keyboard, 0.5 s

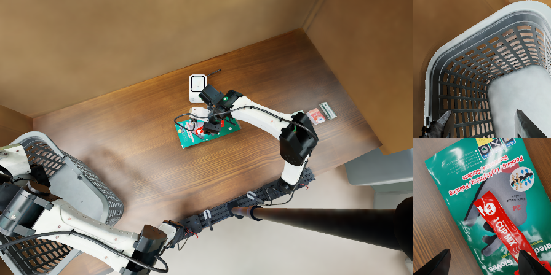R 1 826 331, -35 94 -1, 11 5 99, 57. L -513 555 74, -72 61 33, 68 53 50, 45. Camera 936, 0 95 32, 100 0 0

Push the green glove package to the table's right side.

R> a99 f17 s5 i3 q16 j2 x6
